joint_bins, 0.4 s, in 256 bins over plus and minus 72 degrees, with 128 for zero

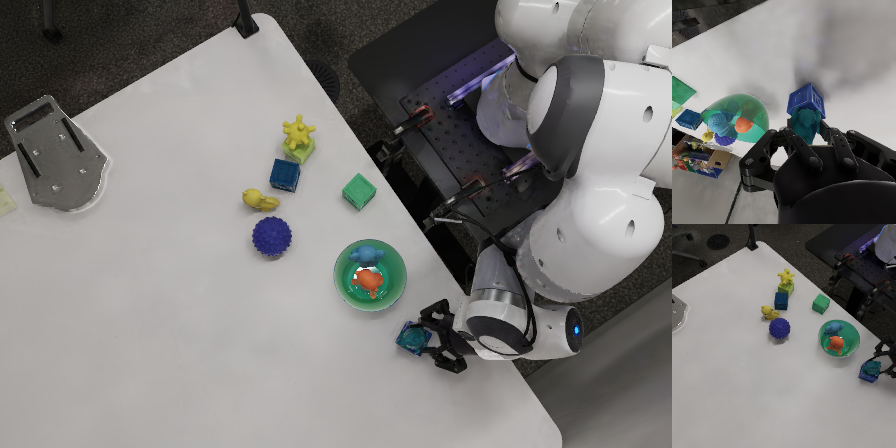R joints 42 35 0 -132 -87 147 140, 410 260 80, 49 -30 -82, 31 94 -16, 50. Camera 548 164 1212, -11 -16 -98, -83 56 0

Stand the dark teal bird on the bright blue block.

128 128 128 128 129 128 127 47
